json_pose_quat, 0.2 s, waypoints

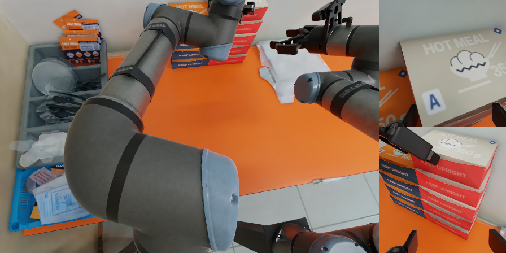R 652 -348 279, 69 40 -61, 50 -87 0, 86. L 789 -214 280, 61 -36 -71, -37 -92 14, 87. Camera 187 83 770, 36 -15 -92, -17 -98 9
{"right": {"position": [0.652, -0.348, 0.279], "rotation": [0.115, -0.866, -0.231, -0.429], "gripper": 0.086}, "left": {"position": [0.789, -0.214, 0.280], "rotation": [0.137, 0.912, -0.147, 0.358], "gripper": 0.087}}

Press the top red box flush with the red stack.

{"right": {"position": [0.652, -0.349, 0.279], "gripper": 0.087}, "left": {"position": [0.788, -0.219, 0.277], "rotation": [0.137, 0.913, -0.148, 0.355], "gripper": 0.088}}
